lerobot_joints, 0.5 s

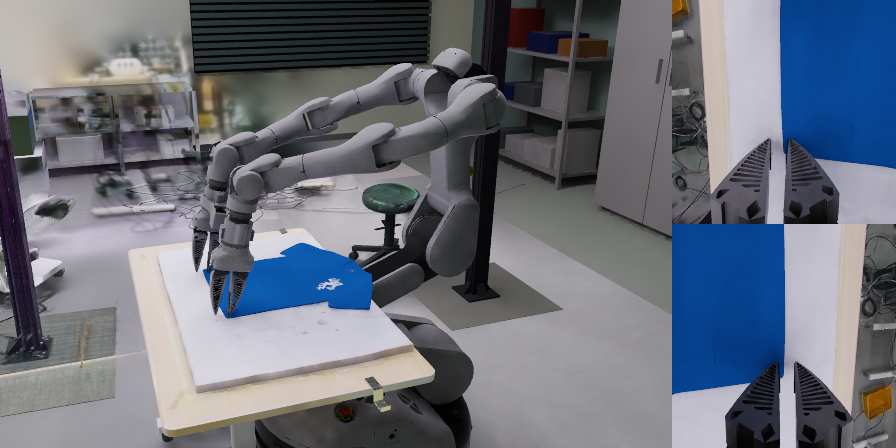R joints -13 -12 -80 -40 -12 -27 65, 706 -135 39, 24 0 -97, 97 1 24, 26. L joints 10 13 88 -40 1 28 -63, 703 144 38, 23 1 -97, -97 -1 -23, 28. Camera 961 1686 828, -32 -88 -34, -94 34 0
{"right_j1.pos": -12.7, "right_j2.pos": -11.6, "right_j3.pos": -80.0, "right_j4.pos": -40.1, "right_j5.pos": -11.6, "right_j6.pos": -27.1, "right_j7.pos": 65.0, "right_grip.pos": 22, "left_j1.pos": 9.5, "left_j2.pos": 13.0, "left_j3.pos": 88.4, "left_j4.pos": -40.3, "left_j5.pos": 1.5, "left_j6.pos": 28.2, "left_j7.pos": -62.8, "left_grip.pos": 23}

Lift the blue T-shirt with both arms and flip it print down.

{"right_j1.pos": -10.9, "right_j2.pos": -9.7, "right_j3.pos": -85.9, "right_j4.pos": -35.8, "right_j5.pos": -4.5, "right_j6.pos": -25.6, "right_j7.pos": 62.5, "right_grip.pos": 0, "left_j1.pos": 9.9, "left_j2.pos": 12.0, "left_j3.pos": 88.5, "left_j4.pos": -38.2, "left_j5.pos": 1.3, "left_j6.pos": 27.1, "left_j7.pos": -62.2, "left_grip.pos": 0}
